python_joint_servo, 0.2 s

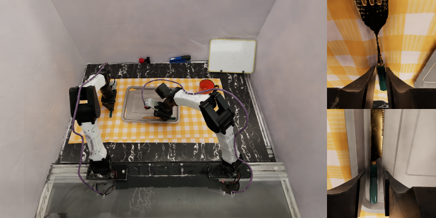R joints 43 122 87 -37 -18 -43, 308 18 21, 0 42 -91, 100 -2 -1, 28. L joints 4 123 90 -54 0 5, 376 335 24, 4 0 -100, -3 -100 0, 13. Camera -187 8 952, 51 1 -86, -1 -100 -2
right.servo_j([0.754, 2.134, 1.522, -0.650, -0.316, -0.752])
right.gripper.move(0.028)
left.servo_j([0.075, 2.155, 1.577, -0.941, -0.004, 0.085])
left.gripper.move(0.013)

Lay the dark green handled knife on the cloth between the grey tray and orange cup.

right.servo_j([0.751, 2.156, 1.537, -0.657, -0.305, -0.732])
right.gripper.move(0.027)
left.servo_j([0.075, 2.164, 1.541, -0.931, 0.002, 0.085])
left.gripper.move(0.000)
